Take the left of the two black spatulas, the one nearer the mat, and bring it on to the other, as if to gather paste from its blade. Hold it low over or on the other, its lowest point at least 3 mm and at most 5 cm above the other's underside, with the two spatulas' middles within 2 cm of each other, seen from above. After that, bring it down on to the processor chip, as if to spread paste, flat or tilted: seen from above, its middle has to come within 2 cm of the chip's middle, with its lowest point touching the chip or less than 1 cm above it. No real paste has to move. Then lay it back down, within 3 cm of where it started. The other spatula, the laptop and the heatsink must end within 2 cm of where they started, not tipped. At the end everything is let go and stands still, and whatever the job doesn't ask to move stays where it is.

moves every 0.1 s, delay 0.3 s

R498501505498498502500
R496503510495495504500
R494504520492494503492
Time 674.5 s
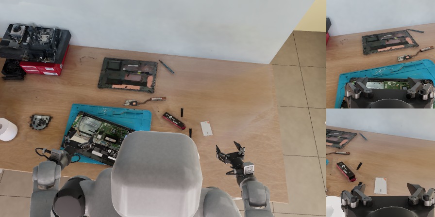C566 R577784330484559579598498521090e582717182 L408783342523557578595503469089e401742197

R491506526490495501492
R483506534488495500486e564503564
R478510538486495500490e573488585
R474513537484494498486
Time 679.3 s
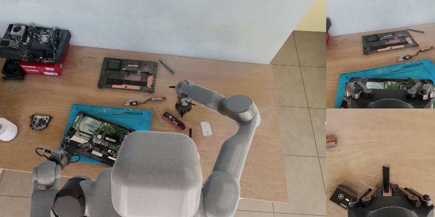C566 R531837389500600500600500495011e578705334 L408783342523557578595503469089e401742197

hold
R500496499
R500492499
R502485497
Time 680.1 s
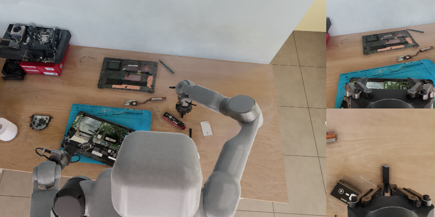C566 R532833386500600499600500495011e582704332 L408783342523557578595503469089e401742197

R517484463
R520492458
R521499457
R517507464
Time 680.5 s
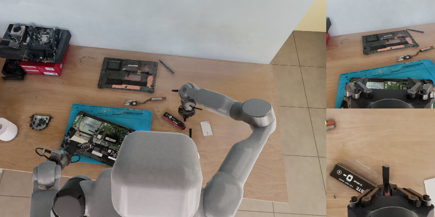C566 R536826374500600499600500495011e593700326 L408783342523557578595503469089e401742197

R513511472
R506514482
R503515488e505513494
R500511496e502512497
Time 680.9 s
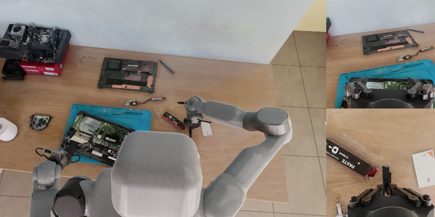C566 R542828359500600500600500495011e602700318 L408783342523557578595503469089e401742197

R499508499
R500503503
R499500504
R499498504
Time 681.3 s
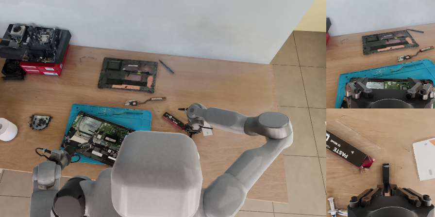C566 R543834355500600499600500495011e603703316 L408783342523557578595503469089e401742197

R499498504
R499498504
R499498504
R499499503
R500499502
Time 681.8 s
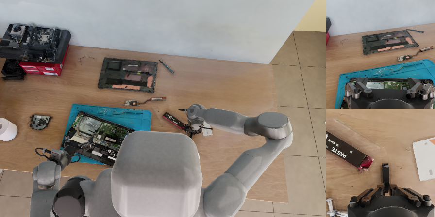C566 R543834355500600499600500495011e603703316 L408783342523557578595503469089e401742197

hold
hold
hold
R500493501
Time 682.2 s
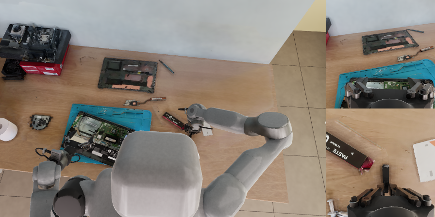C566 R542834356500600500600500495011e603703316 L408783342523557578595503469089e401742197

R499486500
R493474501
R488467500
R472467502501501505500
R459471502502502508500
R448479500502502511500
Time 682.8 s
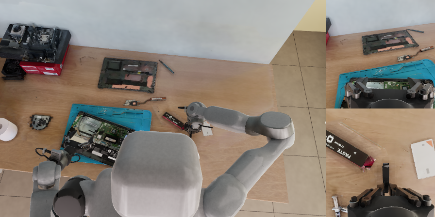C566 R541825355500600499600500495011e604700316 L408783342523557578595503469089e401742197

R439485499501502512500e493514506
R436492497501502513500e490523508
R434498495501502513500
R436501494500502513500
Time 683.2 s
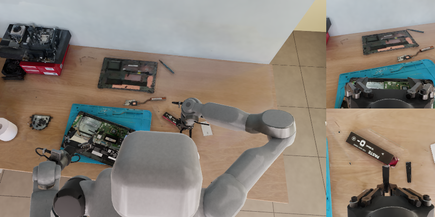C566 R522816358487599503599514490011e602700318 L408783342523557578595503469089e401742197

R435501494500502513500
R437502495500503512500e482534507
R436503494500503512500e480540505
R434505494500503513500
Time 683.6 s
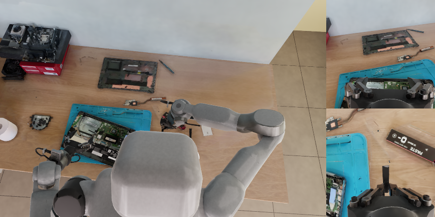C566 R496815359469595507594532487011e597709321 L408783342523557578595503469089e401742197

R434506493500502513500
R435506494501502513500
R436507494501503512500e472542499
R437509493500502509500e464543499
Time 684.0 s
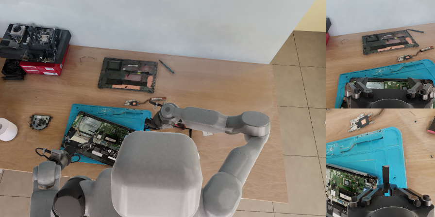C566 R471816359453587511586548483011e588722324 L408783342523557578595503469089e401742197

R435511491498501507500
R445510493499500504500
R456508495
R470507496e473519497
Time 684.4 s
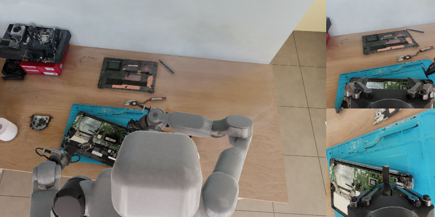C566 R447820360443580515578559481011e576734326 L408783342523557578595503469089e401742197

R479506496e481519494
R489505495
R495502496
R498500499
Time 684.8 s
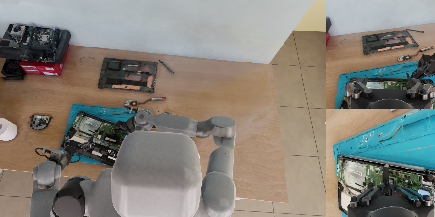C566 R434823360442580515577560481011e565740327 L408783342523557578595503469089e401742197

hold
R499500498
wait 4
R498503498
R497507497
R497512498
R498514498
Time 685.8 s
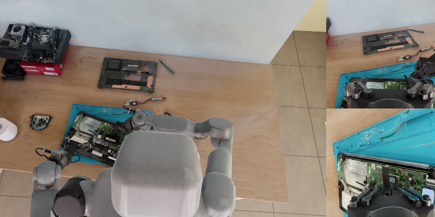C566 R433823359441580515577560481011e563743326 L408783342523557578595503469089e401742197

R499513499
R499511499e497510494
R500507500e498509494
R500505500
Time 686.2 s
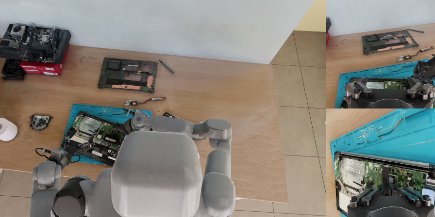C566 R432828358441580515577561481011e562745325 L408783342523557578595503469089e401742197

R500502501
hold
hold
hold
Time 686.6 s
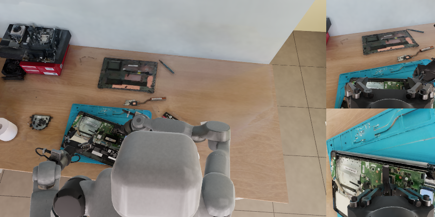C566 R432830358441580514578560481011e561747324 L408783342523557578595503469089e401742197

hold
R501494501
R502489502
R509481505
R516476509
R529477514500499497500
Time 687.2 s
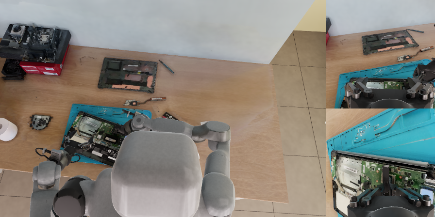C566 R432828358441580514577560481011e563746324 L408783342523557578595503469089e401742197

R538481516500498494500
R547484523501498492500e524484501
R552486523500498490500e523485500
R555490525499498489500
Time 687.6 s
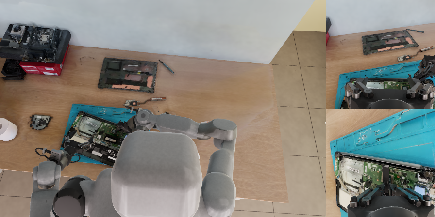C566 R441820360444582512580557482011e569741325 L408783342523557578595503469089e401742197

R554491524500498489500
R555494526501498489500
R556496524500498488500
R557498524499498488500e513491498
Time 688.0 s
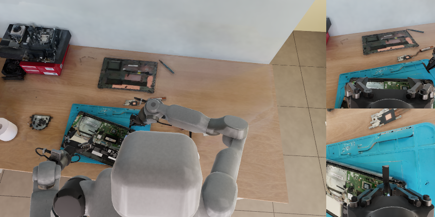C566 R462817367457590508589544485011e577734326 L408783342523557578595503469089e401742197

R556499524500498489500e512494497
R554501524500499489500
R556502522499498488500
R555503523499498489500
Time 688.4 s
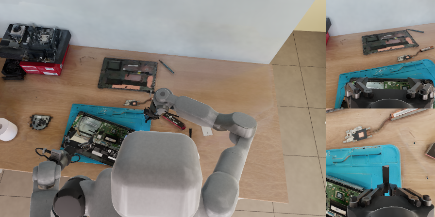C566 R484816374471596505595529489011e582728326 L408783342523557578595503469089e401742197

R556505523500498488500
R556509521499498488500
R554511521499498488500
R549516519500499491500e503485504
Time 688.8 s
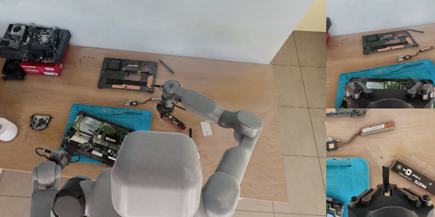C566 R506818381487599502599513493011e585724326 L408783342523557578595503469089e401742197

R541519516500499495500e504486502
R534522513500500497500
R525524510
R514523502
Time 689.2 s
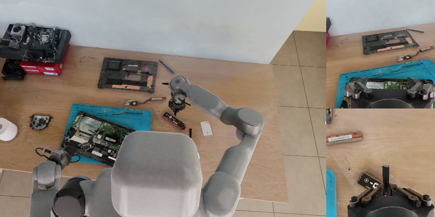C566 R524825387498600500600502496011e585721326 L408783342523557578595503469089e401742197

R508521499e496498503
R503514499e495494505
R503508501
R501504503
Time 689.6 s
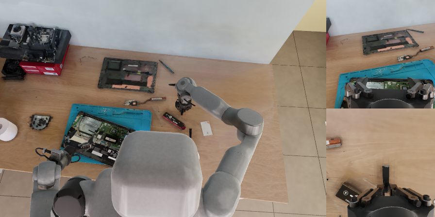C566 R531834389499600500600501495011e585722326 L408783342523557578595503469089e401742197

R501504502
R501503500e498494503
R501501499e499493503
R502498501
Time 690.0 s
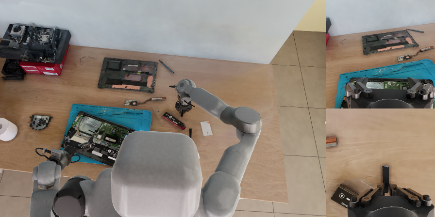C566 R531836389499600500600501495011e584721328 L408783342523557578595503469089e401742197

hold
hold
hold
hold
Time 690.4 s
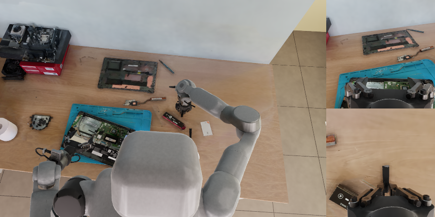C566 R531836389500600500600500495011e584720328 L408783342523557578595503469089e401742197

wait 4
R500500500500500500505
R500500500500500500505
hold
hold
hold
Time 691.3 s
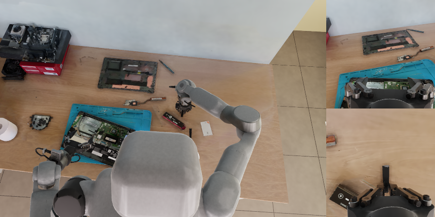C566 R531836389500600500600500495015e584719328 L408783342523557578595503469089e401742197

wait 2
R500494500
R500488500
R500477502501500500510
R499468502501500500510
R499463503501500500507e507475502
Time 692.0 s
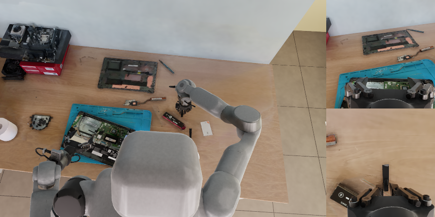C566 R532834388500600499600500495015e585717328 L408783342523557578595503469089e401742197

R499463504e507474502
R502471504
R501480502
R500491500
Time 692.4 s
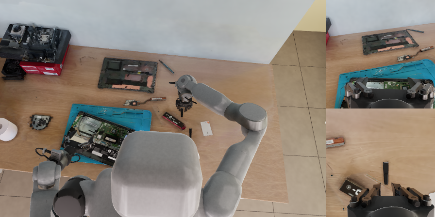C566 R531821388500600500600500495025e587711328 L408783342523557578595503469089e401742197

R500496501
hold
hold
hold
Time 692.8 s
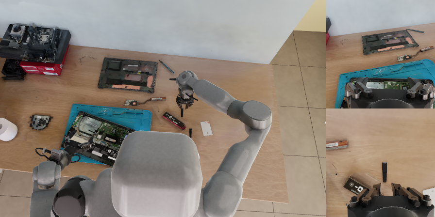C566 R532816389500600500600500495025e589707328 L408783342523557578595503469089e401742197

hold
hold
hold
hold
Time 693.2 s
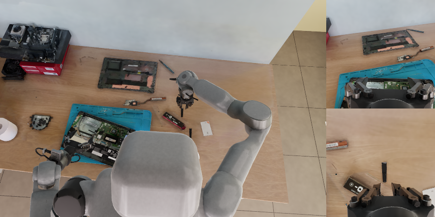C566 R532816389500600500600500495025e589707328 L408783342523557578595503469089e401742197

hold
hold
hold
hold
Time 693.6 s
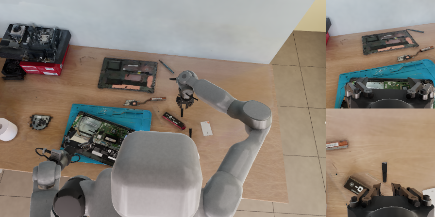C566 R532816389500600500600500495025e589707328 L408783342523557578595503469089e401742197

hold
hold
hold
